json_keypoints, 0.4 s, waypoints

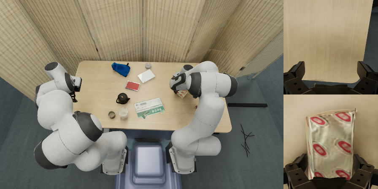R 514 -298 10, 0 0 -100, 66 -75 0, 73. L 348 496 258, 0 0 -100, -100 -1 0, 85. Camera -141 31 1173, 47 1 -88, -1 -100 -1
{"right": {"points": [514.1, -298.0, 130.5, 483.6, -263.3, 10.4, 545.0, -332.9, 10.6]}, "left": {"points": [348.0, 495.6, 377.8, 295.7, 494.9, 257.7, 400.7, 496.2, 257.9]}}

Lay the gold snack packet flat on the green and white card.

{"right": {"points": [514.3, -298.4, 188.4, 483.5, -263.6, 68.5, 544.8, -333.1, 68.4]}, "left": {"points": [348.1, 495.7, 377.8, 295.7, 494.9, 257.7, 400.6, 496.1, 257.8]}}
